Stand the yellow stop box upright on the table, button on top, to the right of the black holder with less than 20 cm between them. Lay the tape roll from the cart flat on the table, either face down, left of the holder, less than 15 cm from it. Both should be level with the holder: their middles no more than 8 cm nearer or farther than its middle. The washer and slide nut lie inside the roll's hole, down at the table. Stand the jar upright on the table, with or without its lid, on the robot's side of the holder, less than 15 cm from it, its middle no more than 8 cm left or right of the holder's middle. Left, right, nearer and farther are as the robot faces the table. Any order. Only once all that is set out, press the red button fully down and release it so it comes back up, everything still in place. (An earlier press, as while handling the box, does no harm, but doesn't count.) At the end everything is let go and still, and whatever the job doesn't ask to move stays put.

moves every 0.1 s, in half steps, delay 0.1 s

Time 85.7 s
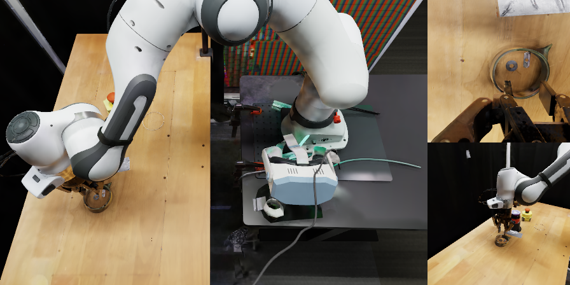C564 R407694308497600495599503512046e504581364

R523346560513502493540
R519394578507500493533
R518436590501500492524
R518470598499498491516
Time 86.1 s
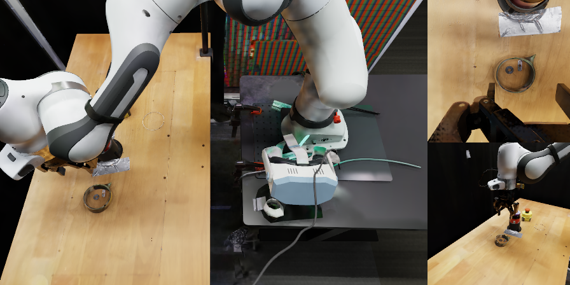C564 R406677316496600501599504510076e510573365

R523490570497496490507
R521496566496496491500
R520494565496494491500
R517492572495494494500
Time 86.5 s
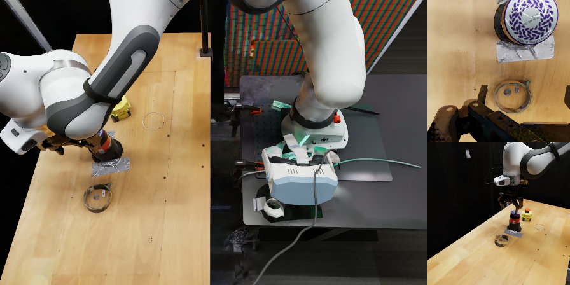C564 R405676331498600502600502509087e512570370

R516490560495494494500
R517488554495496496500
R516488543495496496500
R515488538495496496500
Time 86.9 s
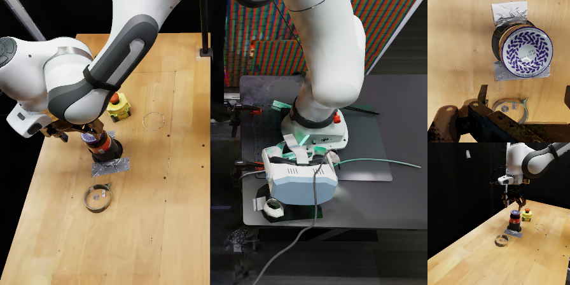C564 R405677341499600503600501509087e512570373

R513488532495494496500
R513488528495494496500
R514488522493496497500e516482498
R514488519493496497500e515482497
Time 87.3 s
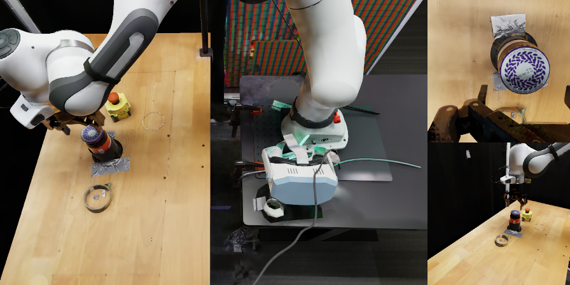C564 R404678346499600502600500509087e513570375

R513488518496496498500
R512486516496496498500
R511486512496496498500
R512486506496494498500
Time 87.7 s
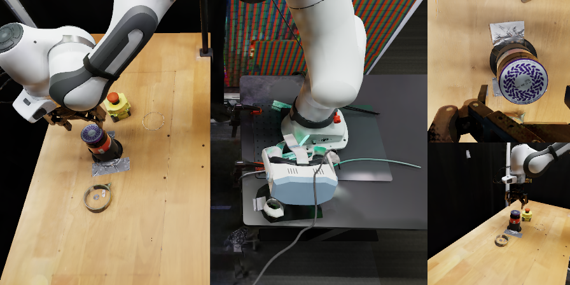C564 R404678349500600502600500509087e513570375

R511486502496494498500
R512486499494496499500
R512486496494496499500
R513486498494496499500
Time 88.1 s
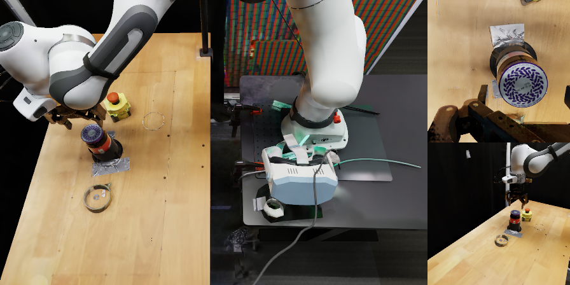C564 R404678350499600502600500509087e513569375

R513486498496496498500
R512486499
R509490499
R506494498
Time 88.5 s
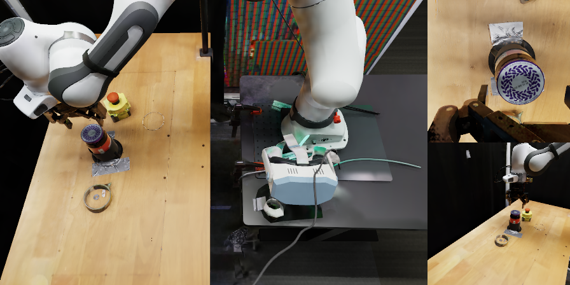C564 R405676350500600500599500511087e514568375

hold
hold
hold
hold
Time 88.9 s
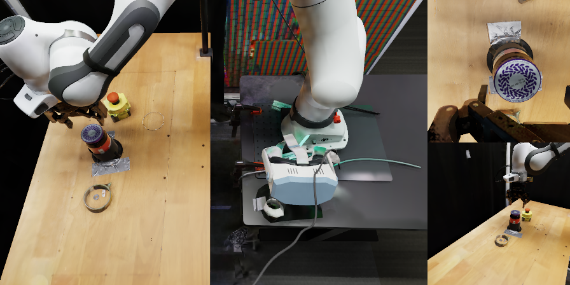C564 R406676350500600500599500511087e515568375

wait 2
R494524499
R490544500
R489564498
R488572497
R486570498
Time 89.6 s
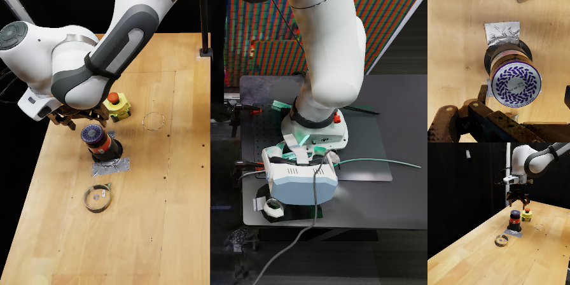C564 R407681350502600500599498511087e514569375

R484550499
R483540500
R484534502
R484532502
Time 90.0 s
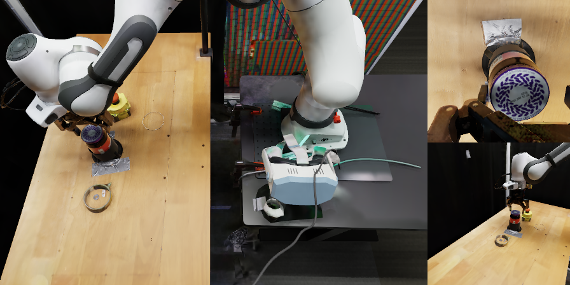C564 R407687350502600499599498511087e511572375

R484532502
R486532501
R486532501
R486532501
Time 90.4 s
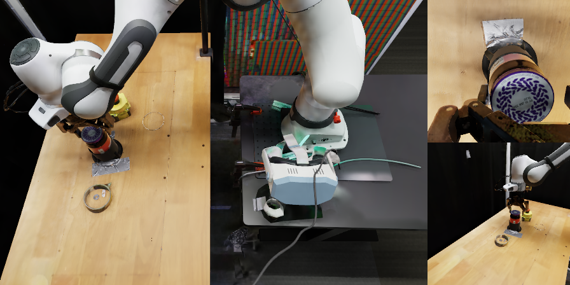C564 R407690350502600499599498511087e510573375

R486528501
R486522501
R486516501
R484514502
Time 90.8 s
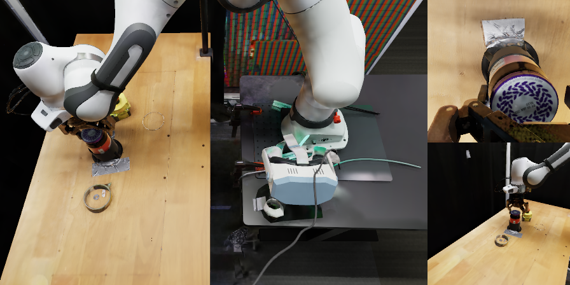C564 R407692349502600499599498512087e510574375

R484512502
R487512499
R490508497
R493504497498502501460
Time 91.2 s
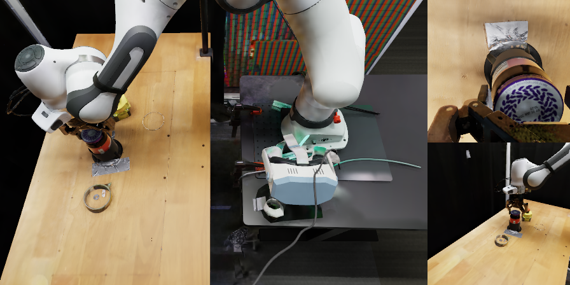C564 R406694350501600501599499511087e509575375

R493498497498500501460
R494496499498500501460
R496496498500500500460
R497496500500500500460
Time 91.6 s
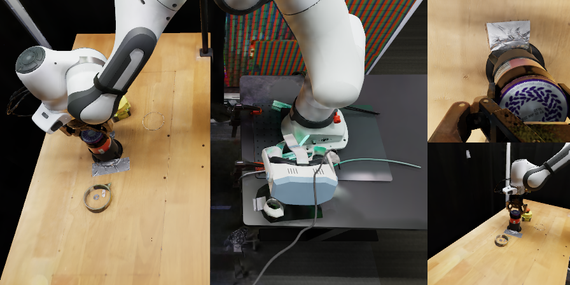C564 R405694350500600500599500511071e509575375

R497496500500500500460
R497496500500500500460
R497496500
R497496500
R497496500
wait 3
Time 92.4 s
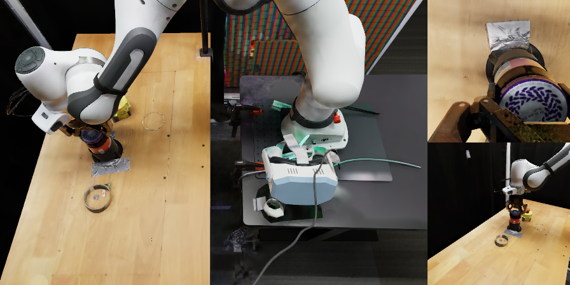C564 R405694350500600501599500511071e509575375

hold
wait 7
R498468501
R498438501
R498402501
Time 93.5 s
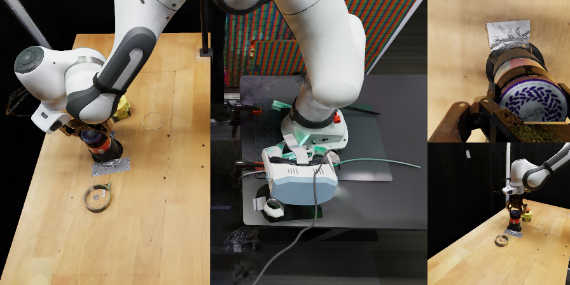C564 R405693350501600500599499511071e509575375

R500370500
R526362499
R555366497
R586404497
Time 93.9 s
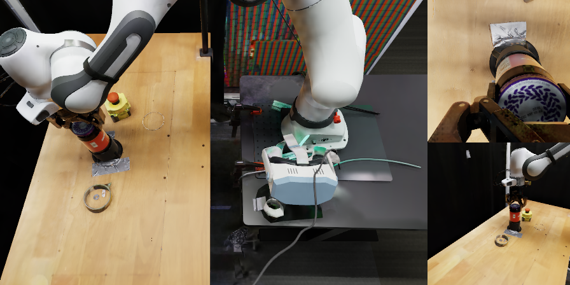C564 R404677349499600501600501510071e514569375

R618446496
R643482500498498494490
R627502502499498496490
R627508505
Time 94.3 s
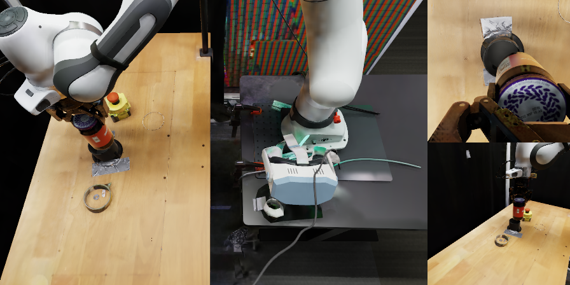C564 R415669347499600500599501510071e523560374

R628508507
R635508506
R617504512
R604526514
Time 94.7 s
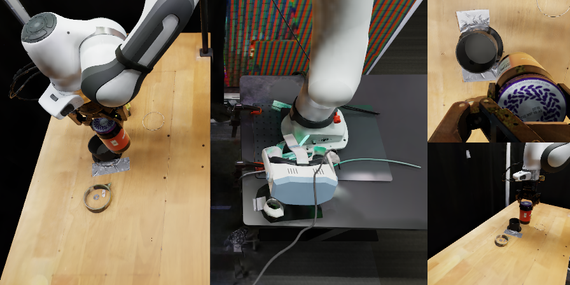C564 R425671346500600500599500511071e530555372

R590550516
R584572514
R569560514
R552560517
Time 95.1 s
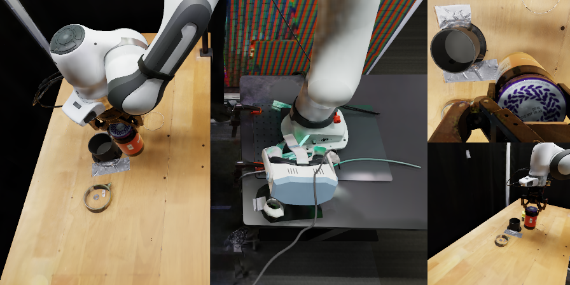C564 R435679345500600500599500512071e534553371

R536556519
R524558520
R521558519
R520552518
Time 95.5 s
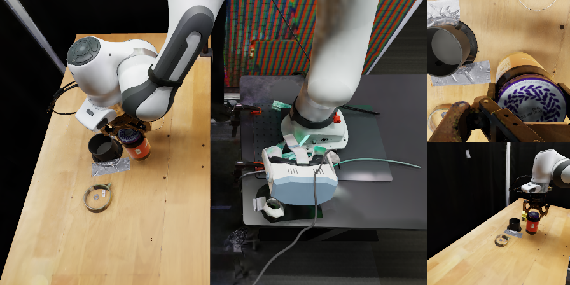C564 R437685345500600499599500513071e532554372

R521544515
R522536514
R521530512
R521528512
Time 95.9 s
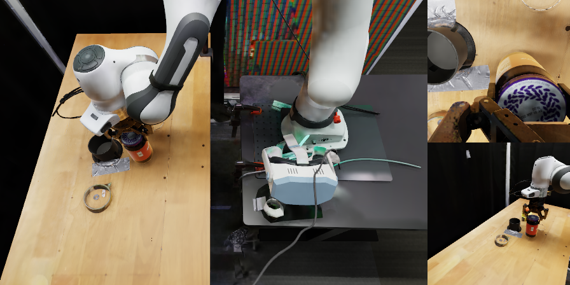C564 R437691346500600499599500512071e529556374

R521522512
R522522514
R522524514
R521520515
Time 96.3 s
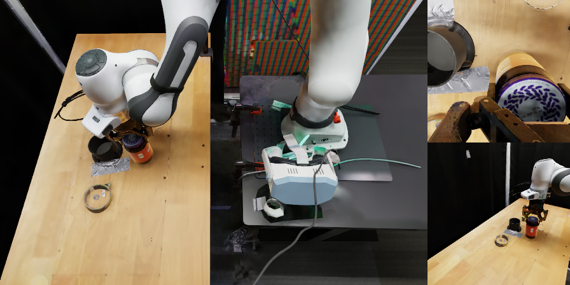C564 R437693346500600499599500512071e527557374

R522516514
R522512514
R522508514
R522508514
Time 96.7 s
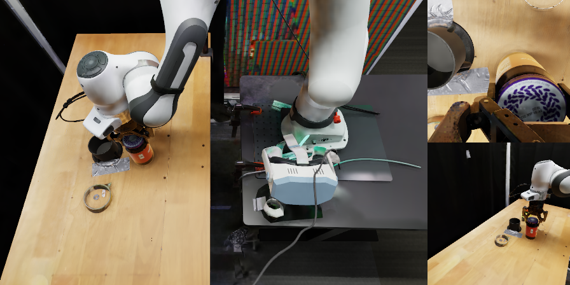C564 R437695346500600499599500512071e527558374

R522508514
R522508514
R522508514
R522506514502502496517
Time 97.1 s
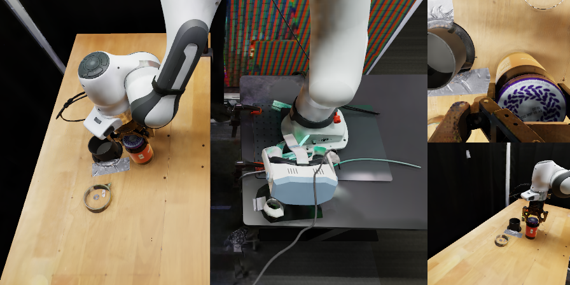C564 R437695346499600499599501512071e527557374

R520506510502500496517
R516506508502500496517
R512504503500500497511
R503498498
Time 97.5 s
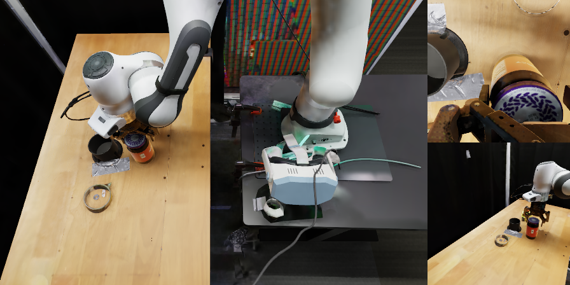C564 R440696348500600500599500511086e528557373

R499494496
R496494495
R499496496
R499498496
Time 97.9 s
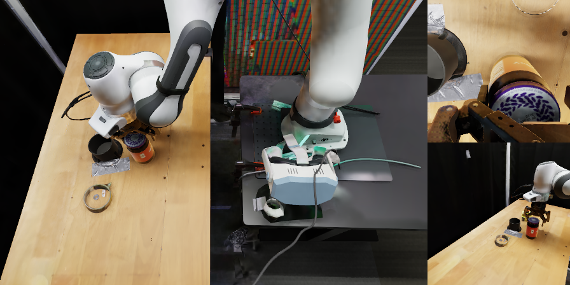C564 R440696348500600501599500511087e528557373

hold
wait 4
R500468497
R500438500
R489402515
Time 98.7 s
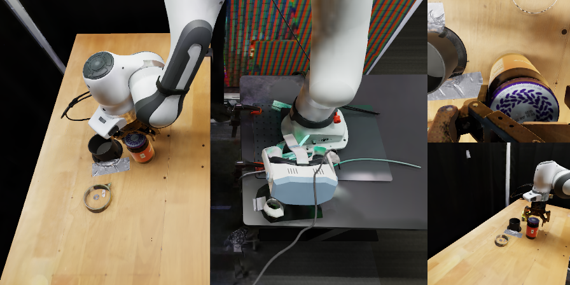C564 R440694347500600500599500510087e530555372

R477378534
R463406558
R454446573
R447484580
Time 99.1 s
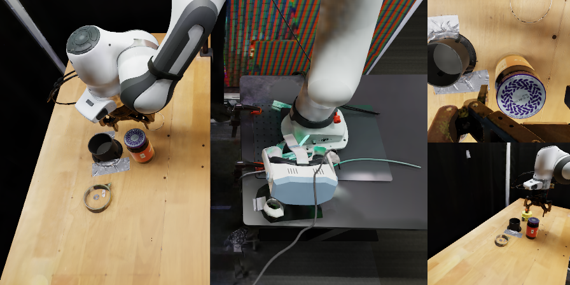C564 R437679352499600502599500510087e536552371

R453508565
R447520567495498496460
R440528568495498496460
R432530576496496498460
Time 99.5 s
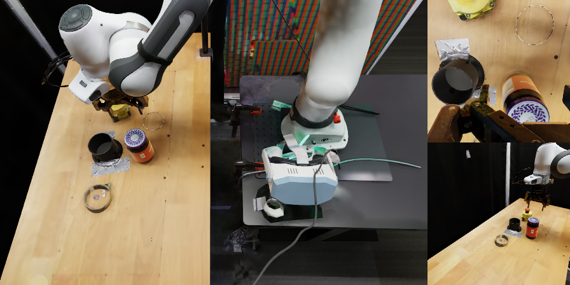C564 R432677363500600501600500510075e534553375

R437530567497496500460
R437534573499496498460
R434536577499496498460
R431538582499496498460
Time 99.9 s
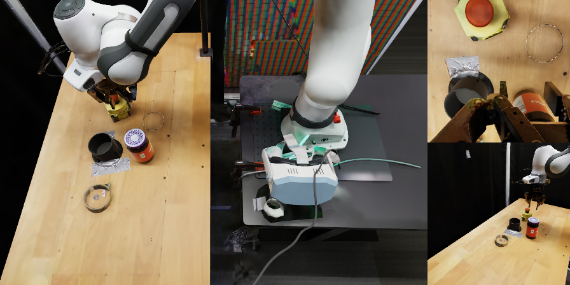C564 R426679371500600500600500510043e530556378

R438536572499496498462
R442536566502496499471
R446534559502496499480
R451532552502496499489
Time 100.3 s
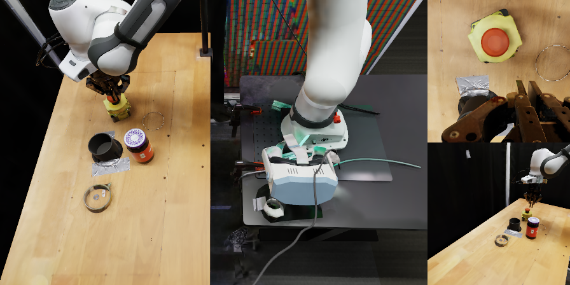C564 R419683381500600500600500509002e525561383

R456528549
R461526545
R466526539
R470524537
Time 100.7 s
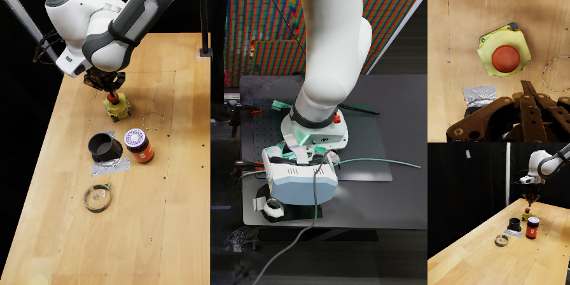C564 R415684386500600500600500509000e522564385

R473524534
R473524534
R473524534
R476522532
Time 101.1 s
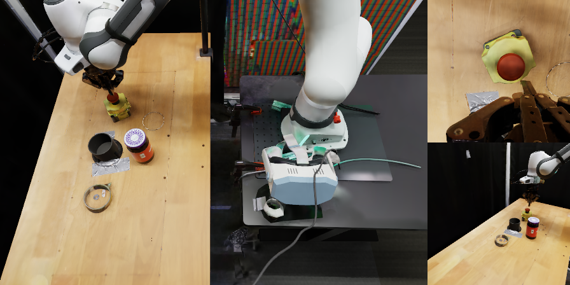C564 R413685388500600500600500509000e520565386

R480520527
R482520523
R484518522
R485518521
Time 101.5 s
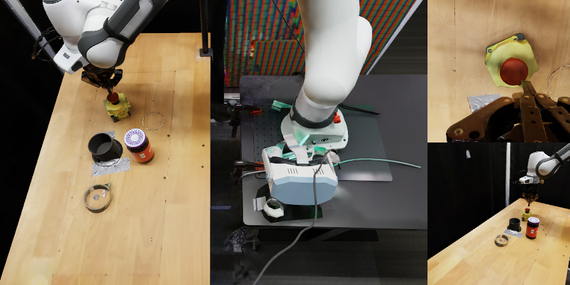C564 R412685389500600500600500510000e519567387

R487516517
R491514511
R494508505
hold
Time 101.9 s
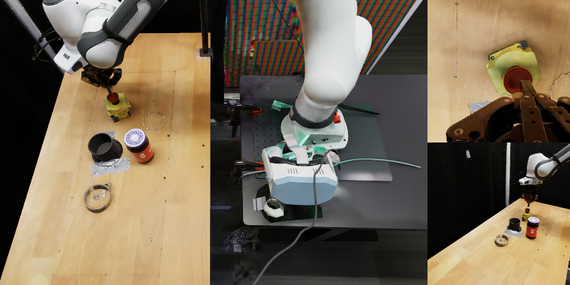C564 R411688391500600500599500511000e517568388

R502496499
R503494498
R503494498
R505496496
R505496496
R505496496
R505496496
R505496496
R505496496
R503496498
R504496499
